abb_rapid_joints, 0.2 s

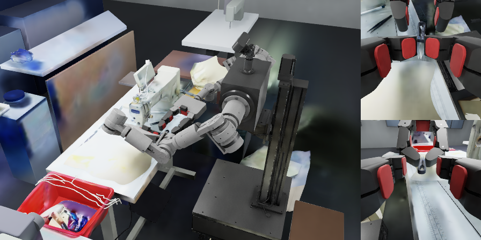R joints -57 55 22 -98 126 18 -86, 401 93 224, 26 95 -19, 97 -26 0, 82. L joints -137 -90 88 -73 -62 120 73, 418 140 204, -22 -78 -59, -96 28 -3, 2. Camera -253 1516 1363, 31 -77 -56, -93 -37 0
T_ROB_R: MoveAbsJ [-57.1,54.7,21.7,-98.0,125.5,17.8,-85.5], vmax, fine, tool0;
T_ROB_R: g_MoveTo 82.1;
T_ROB_L: MoveAbsJ [-137.1,-89.6,88.0,-72.9,-61.7,120.3,72.5], vmax, fine, tool0;
T_ROB_L: g_MoveTo 2.3;

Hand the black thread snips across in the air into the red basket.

T_ROB_R: MoveAbsJ [-57.4,53.0,22.0,-99.3,125.8,18.0,-85.4], vmax, fine, tool0;
T_ROB_R: g_MoveTo 105.9;
T_ROB_L: MoveAbsJ [-137.7,-89.1,87.9,-71.6,-61.9,120.3,73.6], vmax, fine, tool0;
T_ROB_L: g_MoveTo 0.0;
